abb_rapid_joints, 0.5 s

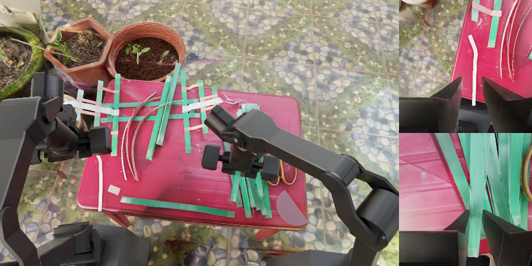R joints 49 115 85 -63 0 55, 235 -37 49, -3 -4 -100, -10 -99 4, 12. L joints 13 71 58 -70 0 -2, 210 358 131, 11 2 -99, 27 -96 1, 23. Camera -23 53 794, 44 3 -90, 11 -99 2
T_ROB_R: MoveAbsJ [49.2,114.5,84.9,-63.2,0.0,54.6], vmax, fine, tool0;
T_ROB_R: g_MoveTo 11.9;
T_ROB_L: MoveAbsJ [13.5,71.5,58.2,-70.1,0.3,-2.2], vmax, fine, tool0;
T_ROB_L: g_MoveTo 23.5;

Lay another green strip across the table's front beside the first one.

T_ROB_R: MoveAbsJ [57.4,112.7,84.2,-64.2,0.7,26.6], vmax, fine, tool0;
T_ROB_R: g_MoveTo 0.0;
T_ROB_L: g_MoveTo 23.4;
